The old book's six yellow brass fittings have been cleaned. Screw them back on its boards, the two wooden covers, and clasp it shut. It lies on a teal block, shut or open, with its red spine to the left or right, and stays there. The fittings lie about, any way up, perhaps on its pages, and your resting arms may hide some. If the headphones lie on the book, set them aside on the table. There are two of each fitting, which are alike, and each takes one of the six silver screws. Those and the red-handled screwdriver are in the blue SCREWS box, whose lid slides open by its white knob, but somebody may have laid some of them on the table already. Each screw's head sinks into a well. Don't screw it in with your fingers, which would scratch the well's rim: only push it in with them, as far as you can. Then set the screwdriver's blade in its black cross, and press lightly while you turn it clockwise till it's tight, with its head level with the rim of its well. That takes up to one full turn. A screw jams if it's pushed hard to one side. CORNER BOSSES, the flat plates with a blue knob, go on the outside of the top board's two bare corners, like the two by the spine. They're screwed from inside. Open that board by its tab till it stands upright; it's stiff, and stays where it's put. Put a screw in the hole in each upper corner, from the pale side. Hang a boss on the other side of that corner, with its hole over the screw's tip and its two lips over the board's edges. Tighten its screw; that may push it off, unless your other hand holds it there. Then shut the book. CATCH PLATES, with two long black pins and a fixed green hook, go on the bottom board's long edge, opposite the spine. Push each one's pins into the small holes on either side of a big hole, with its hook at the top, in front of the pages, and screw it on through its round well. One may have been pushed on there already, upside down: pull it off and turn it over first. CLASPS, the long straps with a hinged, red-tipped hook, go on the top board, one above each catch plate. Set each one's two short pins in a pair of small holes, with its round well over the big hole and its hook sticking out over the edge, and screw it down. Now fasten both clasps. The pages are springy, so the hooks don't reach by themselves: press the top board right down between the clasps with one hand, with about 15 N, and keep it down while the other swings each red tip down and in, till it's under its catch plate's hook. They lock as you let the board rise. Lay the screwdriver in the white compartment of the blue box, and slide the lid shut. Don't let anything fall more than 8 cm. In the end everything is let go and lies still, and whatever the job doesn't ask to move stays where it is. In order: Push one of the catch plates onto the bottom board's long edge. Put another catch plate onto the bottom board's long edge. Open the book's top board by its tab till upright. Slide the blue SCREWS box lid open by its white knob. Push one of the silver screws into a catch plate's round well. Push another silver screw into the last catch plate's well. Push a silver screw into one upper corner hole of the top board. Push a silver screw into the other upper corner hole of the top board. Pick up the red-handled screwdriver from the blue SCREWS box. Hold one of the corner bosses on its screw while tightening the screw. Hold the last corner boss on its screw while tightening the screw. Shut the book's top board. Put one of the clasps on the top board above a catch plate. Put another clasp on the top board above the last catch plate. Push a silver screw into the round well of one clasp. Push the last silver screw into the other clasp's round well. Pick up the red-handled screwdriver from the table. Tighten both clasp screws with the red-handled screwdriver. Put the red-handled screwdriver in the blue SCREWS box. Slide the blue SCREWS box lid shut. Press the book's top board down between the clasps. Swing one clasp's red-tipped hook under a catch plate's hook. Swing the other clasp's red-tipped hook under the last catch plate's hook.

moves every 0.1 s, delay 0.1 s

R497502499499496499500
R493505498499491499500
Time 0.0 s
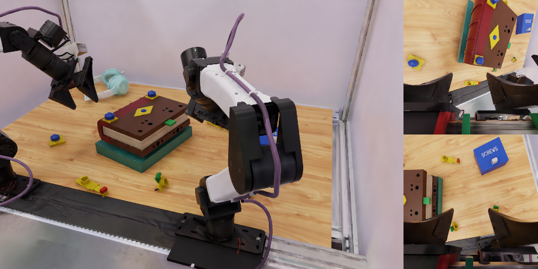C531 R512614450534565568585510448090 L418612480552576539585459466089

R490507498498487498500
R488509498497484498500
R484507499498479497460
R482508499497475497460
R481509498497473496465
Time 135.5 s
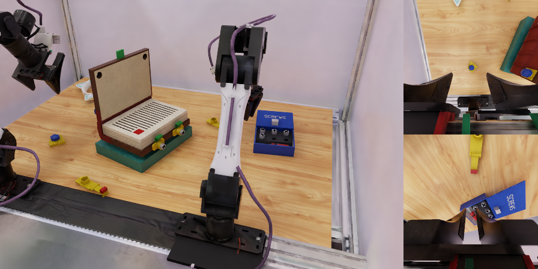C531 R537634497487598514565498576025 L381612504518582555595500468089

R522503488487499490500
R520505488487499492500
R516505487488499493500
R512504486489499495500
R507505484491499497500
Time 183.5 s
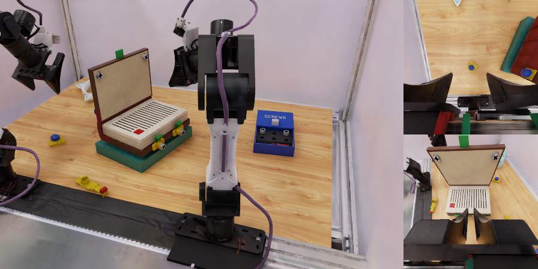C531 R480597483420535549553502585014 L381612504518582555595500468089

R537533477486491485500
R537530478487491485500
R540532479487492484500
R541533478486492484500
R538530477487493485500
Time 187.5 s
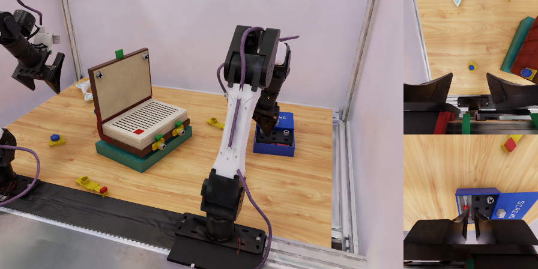C531 R549643486477597510518494598014 L381612504518582555595500468089

R497500492497500501500
R499500496
hold
hold
R501499502
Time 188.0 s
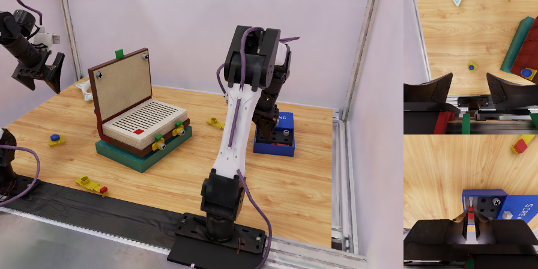C531 R548643484476597507518498598014 L381612504518582555595500468089

R501499502
R501499502
R500499502
R500499502
R500499502
R501499502
R501499502
R501499502
R500499502
R500499501
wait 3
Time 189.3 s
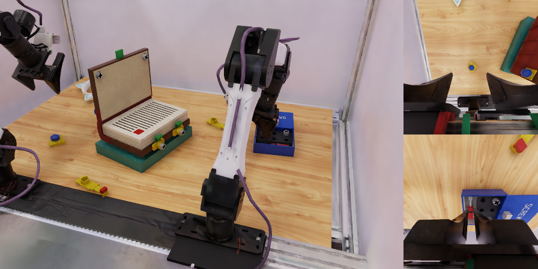C531 R548643484476597507518497598014 L381612504518582555595500468089

hold
R500502500501501502500
R501507500501501504500
R501511500501501505500
R501514500501501505500
R498516501501500505500
R496518502501499505500
R496517503501499505500
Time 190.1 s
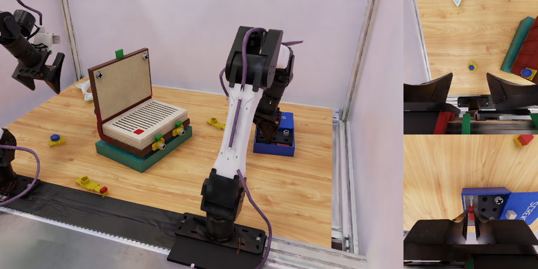C531 R550645483476597508520497598014 L381612504518582555595500468089

R496518503500499504500
R497517503500499503500
R497518502499498502500
R497515502
R497513502
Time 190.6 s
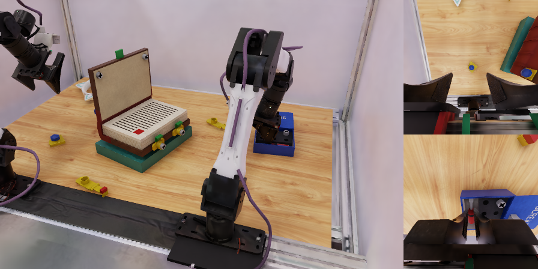C531 R550649483475596509520496598014 L381612504518582555595500468089

R496510501
R496509501
R496509500
R496508500
R496507500
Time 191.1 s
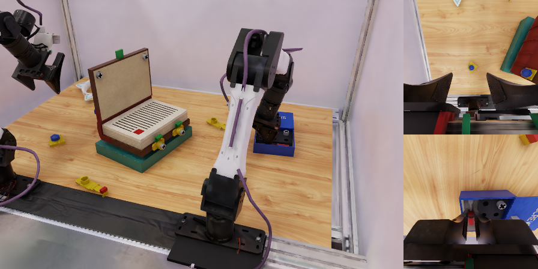C531 R550651483475596508519497598014 L381612504518582555595500469089

R496504501
R497502501
R497500501
R498499501
hold
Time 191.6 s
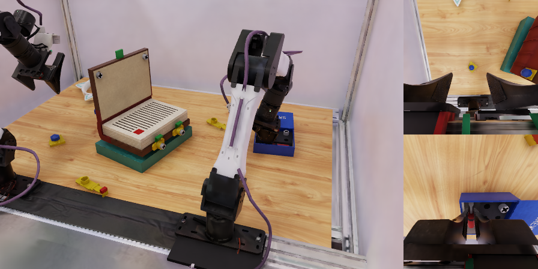C531 R550652483474596507518498598014 L381612504518582555595500469089

hold
hold
hold
hold
R500500500500500500486
R500500500500500500486
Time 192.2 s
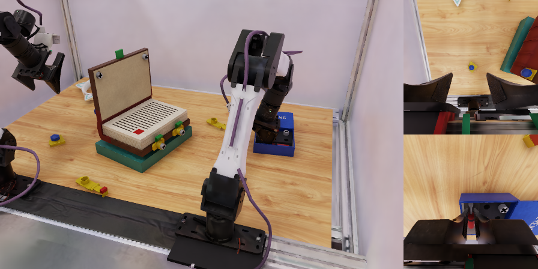C531 R549652483473596508519497598007 L381612504518582555595500469089

R500500500500500500493
R500500500500500500495
R500500500500500500495
R501500500500500500495
R501486502501501500495
R501472504503501501495
R501465504503501501495
R501459504503501500495
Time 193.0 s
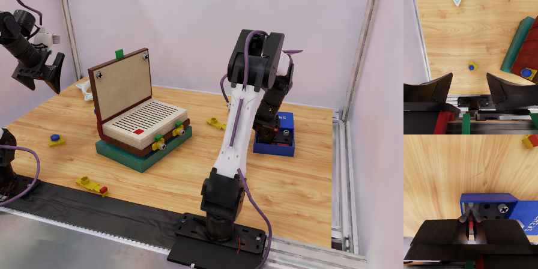C531 R549650484472596507519498598005 L381612504518582555595500469089

R485455492501507500495
R469450480499514501495
R461452475499521500495
R458460474500525499495
R460481475500528499495
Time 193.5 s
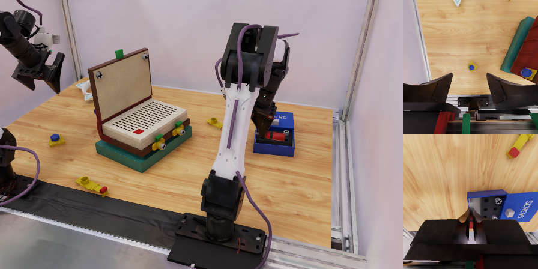C531 R542638480473596511528497596005 L381612504518582555595500469089

R464499476499530499495
R468511481500531498495
R472515487502530497495
R482511495504525496495
R487509499505523495495
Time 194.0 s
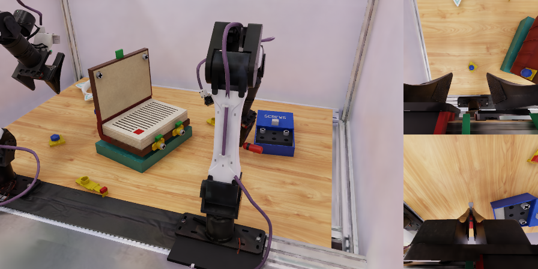C531 R526641468475596511554504584005 L381612504518582555595500469089

R491507503506520495495
R491508502506518495495
R492506502505516496495
R495503504506514496495
R500501507506511496495
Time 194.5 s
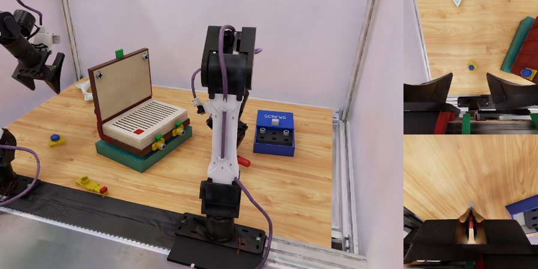C531 R519648463478596515569505572005 L381612504518582555595500469089

R503501508505507495495
R505502509505505495495
R506503508504503496495
R506505506503503496495
R506506506503502496495
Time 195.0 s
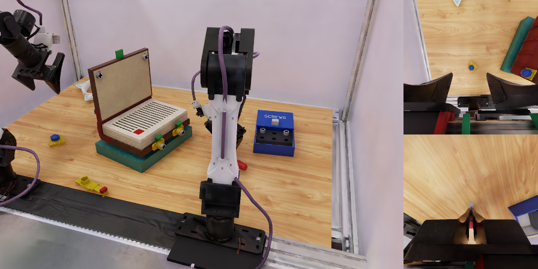C531 R518649464480596518572503569005 L381612504518582555595500469089

R506505506502502496495
R506503505502502496495
R506501505502502496495
R506500505502502496495
R505500504502502496495
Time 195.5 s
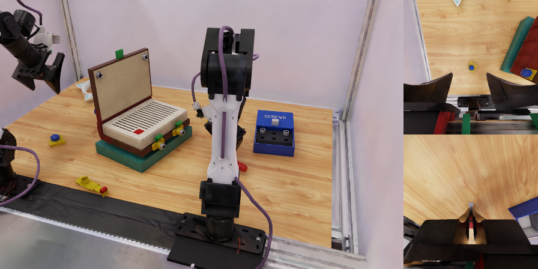C531 R518651464480596518572502569005 L381612504518582555595500469089

R505500504502502496495
R504500503501502497495
R503499502
R501499502
hold
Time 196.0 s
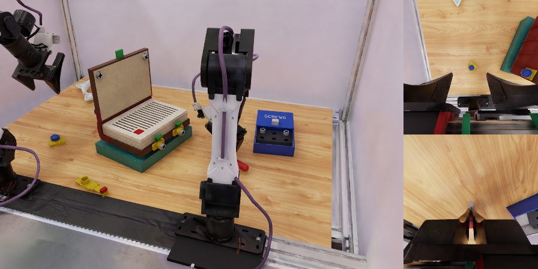C531 R520651465483597519573499568005 L381612504518582555595500469089

hold
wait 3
R500502501
R499505501500501501495
R499506501
R499509500
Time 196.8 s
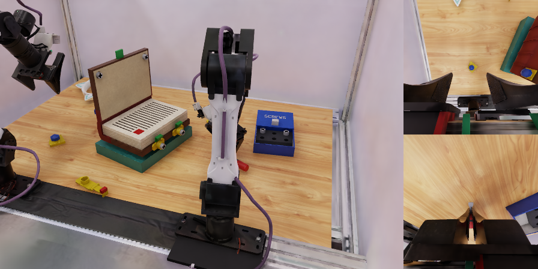C531 R520651466484597520573498568005 L381612504518582555595500469089

R500511498500500500495
R500511497
R500508497
R500505499
R500504499
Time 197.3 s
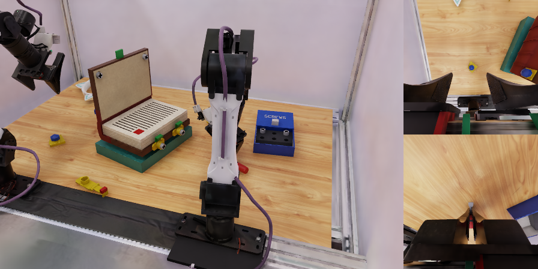C531 R520653466484596521574498567005 L381612504518582555595500469089

R500504498
R500504497
R500504497
R500503497
R500502497
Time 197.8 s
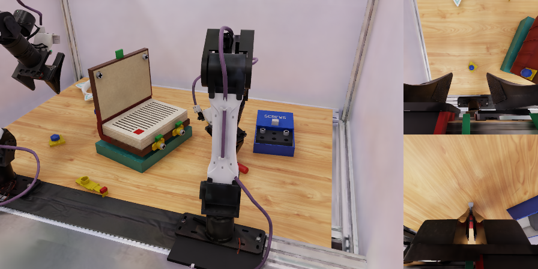C531 R520653466484596521574498567005 L381612504518582555595500469089

R500502497
R500502498
R500502497499499500514
R500502498499499501514
R500502498499499501513
hold
R499498502
R499498502
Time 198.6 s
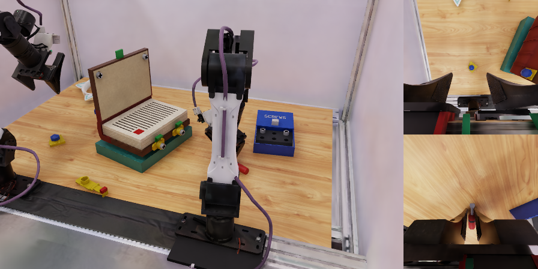C531 R520654465484597519574499567018 L381612504518582555595500469089

R499498502
R499486504502500500500
R498474507
R498468508
R498462510504500500500
R502466503510500506518
R506473494515500512518
R508477489519500516513
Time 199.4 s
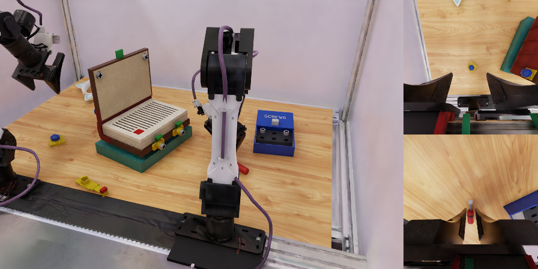C531 R520647466481595523574498568035 L381612504518582555595500469089

R510482488520499518500
R507482495523497518500
R505482499525495518500
R504483497526495519500
R503483497526494519500
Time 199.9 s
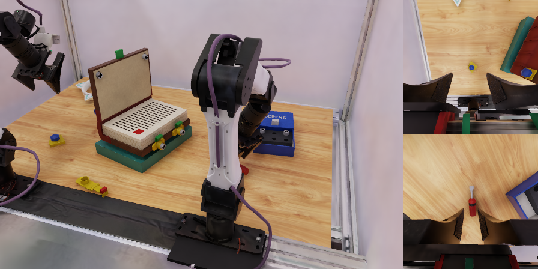C531 R526645458466585540577501563036 L381612504518582555595500469089

R502485497526494519500
R501487497526494520500
R500488497526495520500
R499489496526495521500
R500486499528495519500
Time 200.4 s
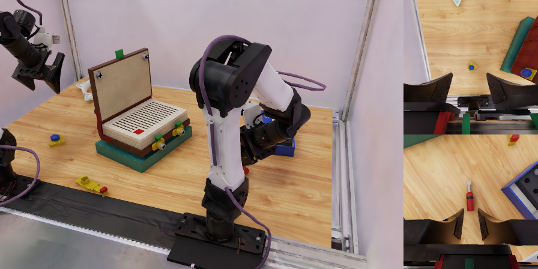C531 R531645454451565558577501563036 L381612504518582555595500469089

R502483503529496517500
R501480506524497512500
R499481510519498507500
R497482512514498503500
R496487511510499502500
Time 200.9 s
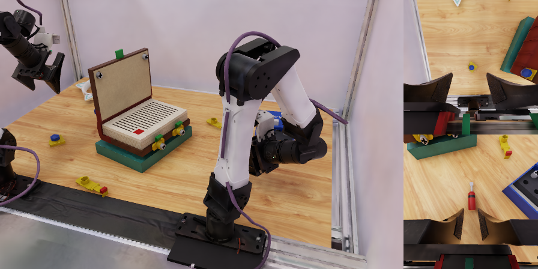C531 R531646453440544567575499567036 L381612504518582555595500469089

R494491510507500503500
R494494509505500503500
R491497508504500504500
R492496508503501504500
R495494506503502504500
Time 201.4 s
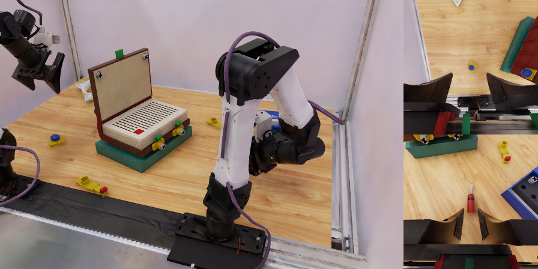C531 R530647454440543567573497568036 L381612504518582555595500469089

R497492506503502504500
R498489506504502504500
R498489505504501504500
R497489505504501504500
R497490504503501504500
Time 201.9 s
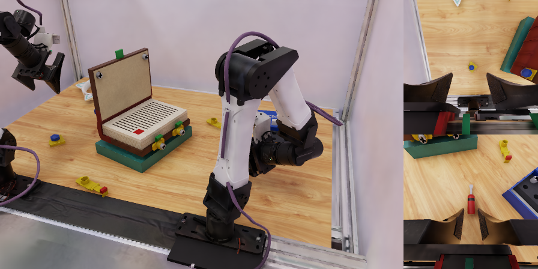C531 R530647454440542568574497567036 L381612504518582555595500469089

R498491503502501503500
R498493502
R499495501
R500498500
hold
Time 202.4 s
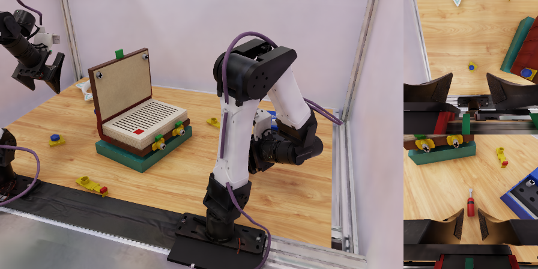C531 R529645455439538570575498566036 L381612504518582555595500469089

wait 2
R502501501
R502501501
R502501501
R502501501
R502501501
R502501501
hold
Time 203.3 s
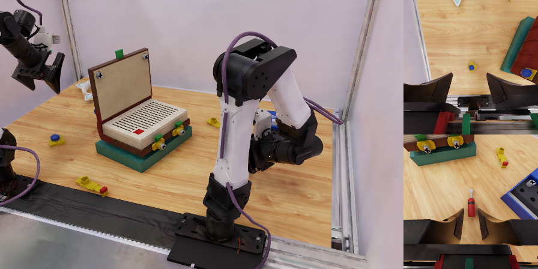C531 R529645455439538570575498566036 L381612504518582555595500469089

hold
hold
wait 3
R496507503501499501500
R493511505502499501500
R491513507503499502500
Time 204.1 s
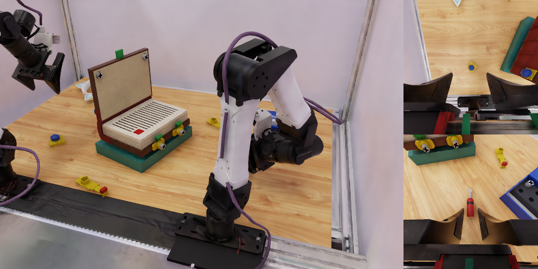C531 R529645456439538570574497567036 L381612504518582555595500469089

R490510504503500503500
R491508504502501503500
R491506505502501503500
R490506505502501503500
R490505505502501503500
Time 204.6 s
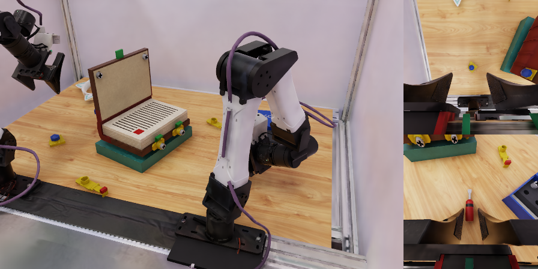C531 R527650459439538569574495568036 L381612504518582555595500469089

R491505505502501503500
R492504505502501502500
R493502503502501502500
R494501500501501503500
R495500499501500503500
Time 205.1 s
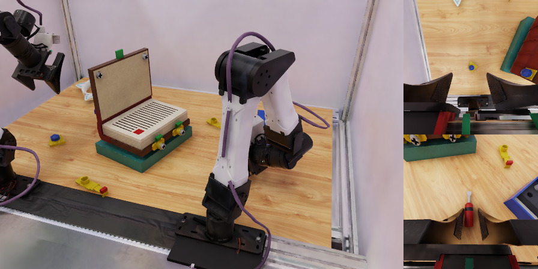C531 R526652461440538570574495567036 L381612504518582555595500469089

R494499498501500503500
R494499497
R494499497
R494499497
R496499498
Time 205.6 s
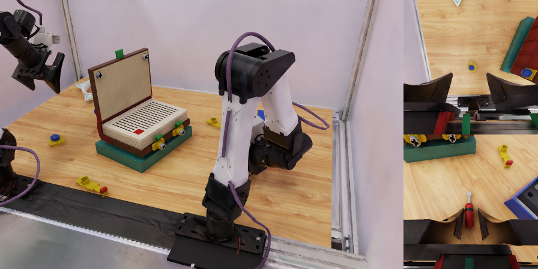C531 R525652460439537570574496567036 L381612504518582555595500469089

R498499499
hold
hold
hold
hold
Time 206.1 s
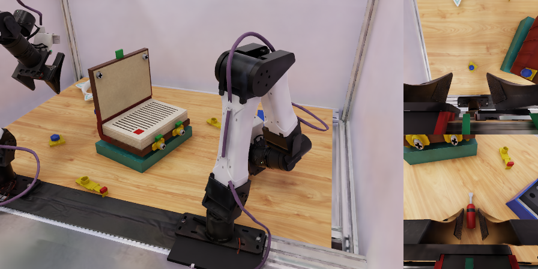C531 R525651460438536570574496567036 L381612504518582555595500469089

R500500500500500499464
R500500500500500499464
R500500500500500499476
R501500500500500499480
R501500500500500499480
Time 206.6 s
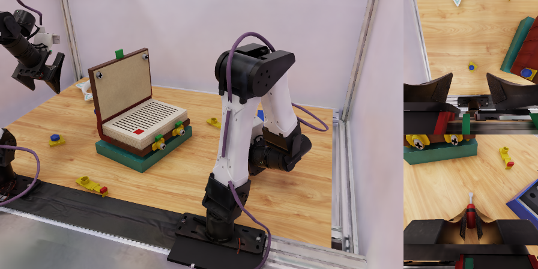C531 R525652460438535570574496567021 L381612504518582555595500469089

R501500500500500500480
R503485502501500499490
R505470504501500498490
R493464508504497494490
R483464512508494489490
R472476514509491488490
R471488514508492488490
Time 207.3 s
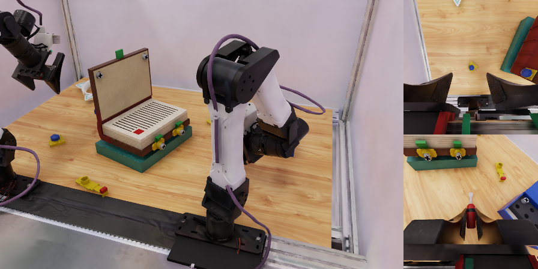C531 R519639463436534569568484571021 L381612504518582555595500469089

R474498519508493487490
R476501524510495486490
R487500522509498488490
R491498524508500489490
R495496525508502491490
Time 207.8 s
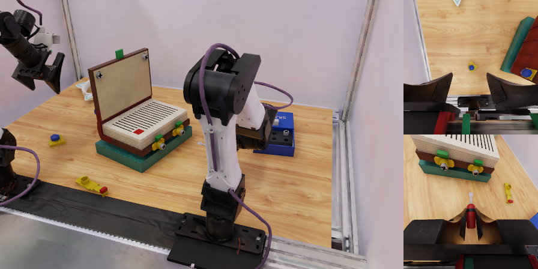C531 R506640466431535563556472578021 L381612504518582555595500469089

R492497523507502491490
R490499520506501492490
R496499519505503493490
R501499517504504494490
R502501514502504496490
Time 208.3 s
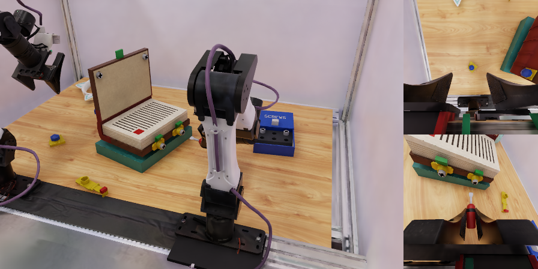C531 R500638472430535563551462577021 L381612504518582555595500469089

R501502512501504497490
R500502512501504498490
R499501512501504498490
R499501512501504498490
R501502511501504498490
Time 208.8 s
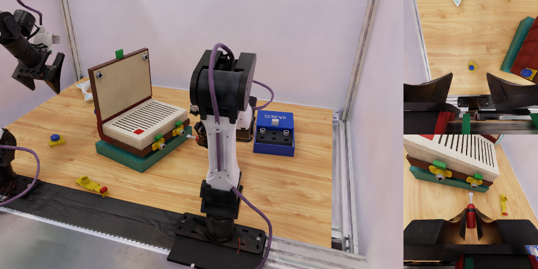C531 R498638473430534563551462577021 L381612504518582555595500469089

R503502510501504498490
R506502509501504497490
R506502508501504497490
R506502507501504497490
R506502507501504497490
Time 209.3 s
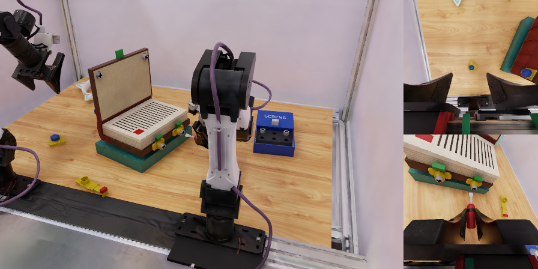C531 R497638474430534563551462577021 L381612504518582555595500469089

R505501506501503498490
R504501504
R502500503
R501499502
hold
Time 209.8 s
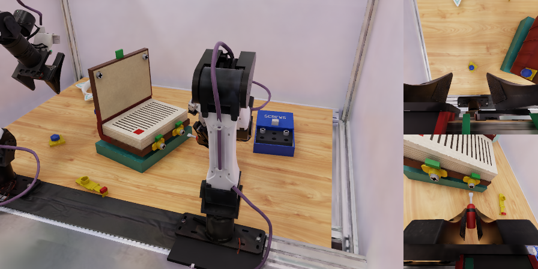C531 R498639476433536565553460575021 L381612504518582555595500469089

hold
hold
R503498503495499506490
R506497507490497512490
R505496507485497516490
R503494504482497518490
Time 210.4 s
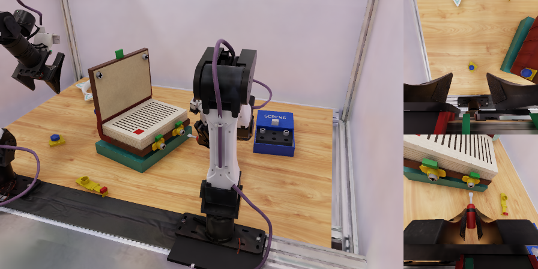C531 R500639478431536563554468578021 L381612504518582555595500469089

R498494497479497519490
R495496493477496520490
R496497492475497520490
R497497491475497521490
R496496490474498521490
